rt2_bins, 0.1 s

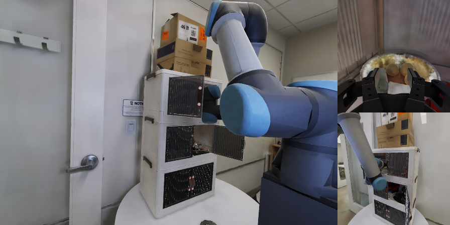R 645 13 651, 91 35 -21, 36 -93 4, 47. Camera -107 452 626, 87 -49 -4, -49 -87 5

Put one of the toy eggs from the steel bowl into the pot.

0 138 127 127 123 135 123 113
